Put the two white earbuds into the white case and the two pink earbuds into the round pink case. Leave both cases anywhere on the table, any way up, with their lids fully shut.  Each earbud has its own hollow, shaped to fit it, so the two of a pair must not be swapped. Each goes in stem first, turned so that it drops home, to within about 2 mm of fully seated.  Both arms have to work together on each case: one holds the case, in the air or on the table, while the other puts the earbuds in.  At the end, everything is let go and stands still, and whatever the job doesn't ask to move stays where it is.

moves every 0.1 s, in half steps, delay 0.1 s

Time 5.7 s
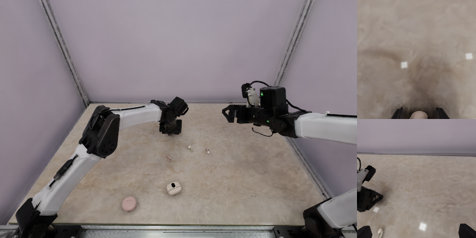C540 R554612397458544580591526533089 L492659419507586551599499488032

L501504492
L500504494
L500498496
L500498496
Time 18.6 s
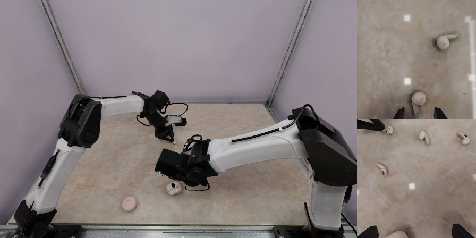C540 R503643349496577564598514489075 L493653399550587500500500400029

R478528443494520482500
R492522453494520482500
R498516462494518484500
R505510472495514485500
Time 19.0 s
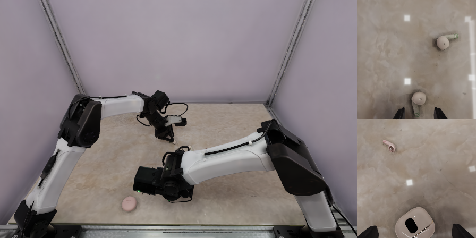C540 R494648341503579561598511481075 L493653399550587500500500400029

R508510475495512485500
R509508478495510485500
R507508479497508488500
R509508480497506488500
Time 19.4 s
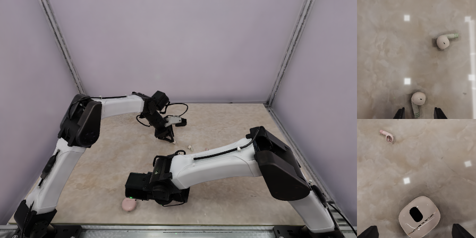C540 R492649338507581558597509476075 L493654399550587500500500400029

R509506480497506488500 L502496501
R506506481497506488500 L502496501
R506506481498504488500 L502496501
R511506483499504487500 L502496501
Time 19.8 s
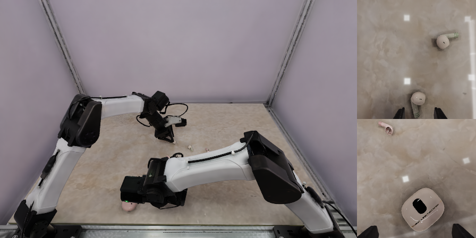C540 R490651335509582557596508474075 L493654399550587500500500400029

R516502487499502487500 L502496501
R517498492501502487500 L502496501
R518498494500502489500 L502496501
R517498496500502489500 L502496501
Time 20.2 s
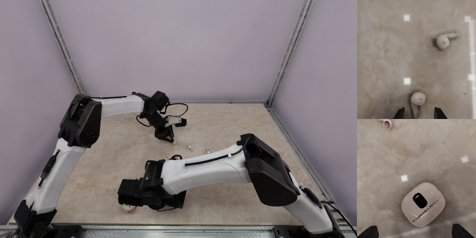C540 R490652334510582556596507473075 L493654399550587500500500400029

R517498496500500489500 L502496501
R514498497502500490500 L502496501
R514500497501500492500 L502496501
R509500499 L502496501
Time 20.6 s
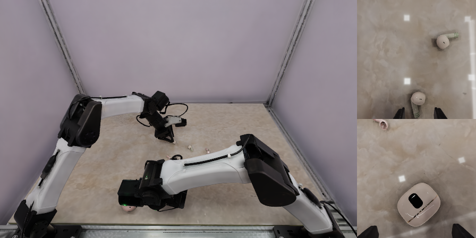C540 R491651334513582556596504472075 L493654399550587500500500400029

R504498502 L502496501
R501498503 L499496502
R498498504 L499496502
R498498504 L499496502
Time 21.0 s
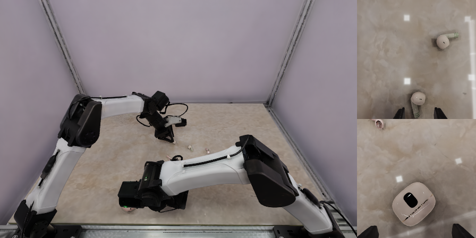C540 R492651333515582555596502472075 L493654399550587500500500400029

R498498504 L502496501
R498498504 L502496501
R498498504 L502496501
R498498504 L499496502
R497498503
hold
R499504508
R501510513503500503500
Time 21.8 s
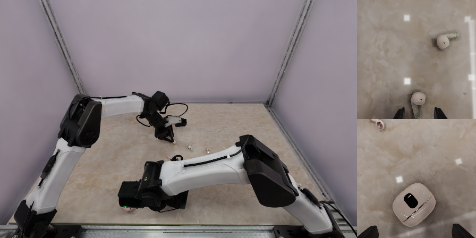C540 R492651333515582556596502472075 L493654399550587500500500400029

R503518523
R505524528503502503500
R510522524
R509520525
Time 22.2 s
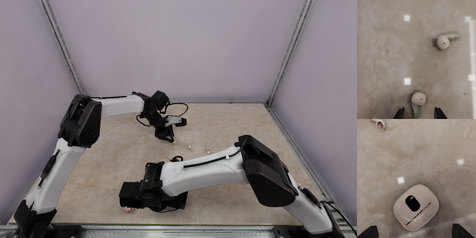C540 R492653335514581557596504472075 L493653399550587500500500400029

R509522521
R507522518
R507520518
R507522518
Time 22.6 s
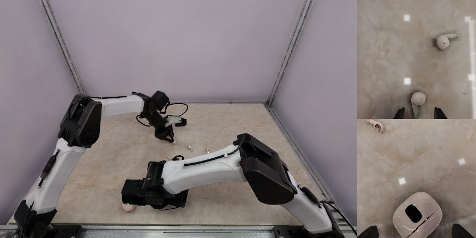C540 R492655337513581557596505471075 L493653399550587500500500400029

R510526517
R513528516
R512524514
R511522511
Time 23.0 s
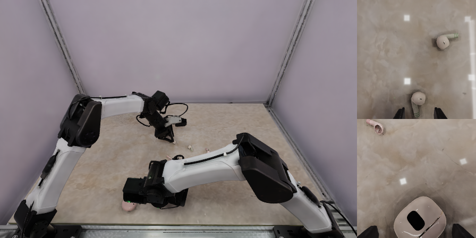C540 R492656338512581557595506471075 L493653399550587500500500400029

R509516508
R509516508
R510514507
R512514507
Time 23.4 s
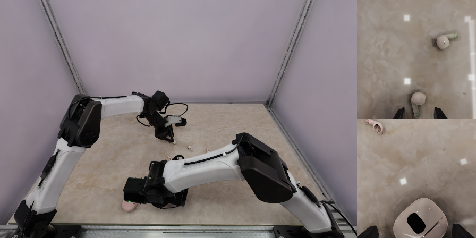C540 R492657339512581557596506471075 L493653399550587500500500400029

R510514507
R507510505
R501504503
hold
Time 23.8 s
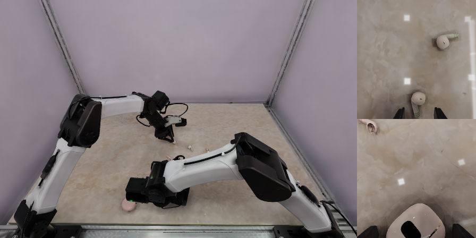C540 R493659340514581557596504471075 L493653399550587500500500400029

hold
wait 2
R502500501502500501494
R504500502502500501494
R504500502502500501488
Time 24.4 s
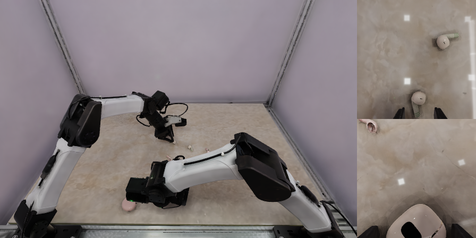C540 R493659340514581557596504472071 L492653399550587500500500400029

R499496502501500503488
R495492502500500504488
R495490502501500503488
R496490500501500503488
